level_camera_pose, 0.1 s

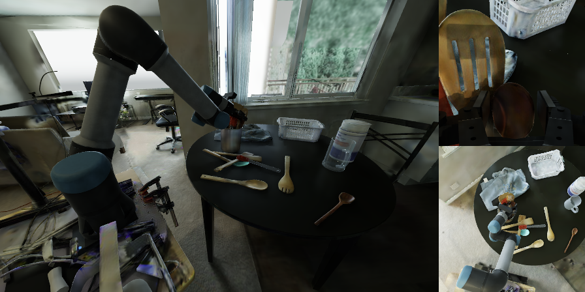R 133 245 837, 74 58 33, 51 -16 -85, 42. Camera 444, -1 46 89, 100 3 0
R533561459574558533551484415042

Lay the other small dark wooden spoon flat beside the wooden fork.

R532561459574558533551483415042
